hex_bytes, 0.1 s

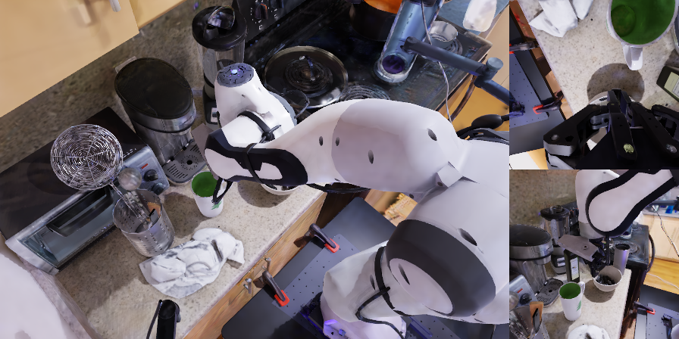R -14 832 482, 5 100 0, -44 3 90, 12. Camera 1013, 1 86 50, 100 -1 0

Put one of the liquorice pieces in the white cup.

8728087FA7F780686DFF9
